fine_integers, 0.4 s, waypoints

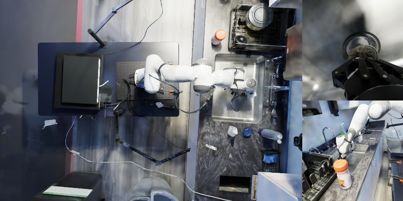R 733 -104 15, 18 -8 -98, 46 89 1, 9. Camera 47 -187 2157, -4 1 -100, 100 -3 -4
73265,-10414,1494,7039,28635,-504,896

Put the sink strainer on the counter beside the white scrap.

72115,-10214,3646,6989,28887,-558,15
